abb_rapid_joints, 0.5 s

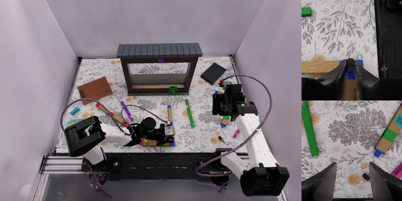R joints 1 56 52 -50 1 2, 234 -303 159, 57 -1 -82, -2 -100 0, 47. L joints -64 90 29 37 24 10, 114 -70 68, 0 -93 -37, -100 -1 1, 12. Camera -179 23 949, 51 2 -86, 0 -100 -2
T_ROB_R: MoveAbsJ [0.8,56.3,51.9,-50.4,0.7,1.5], vmax, fine, tool0;
T_ROB_R: g_MoveTo 47.1;
T_ROB_L: MoveAbsJ [-64.2,89.7,28.6,36.8,24.0,9.9], vmax, fine, tool0;
T_ROB_L: g_MoveTo 12.3;

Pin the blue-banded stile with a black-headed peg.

T_ROB_R: g_MoveTo 47.4;
T_ROB_L: MoveAbsJ [-64.7,90.8,28.3,38.3,23.5,9.6], vmax, fine, tool0;
T_ROB_L: g_MoveTo 0.0;
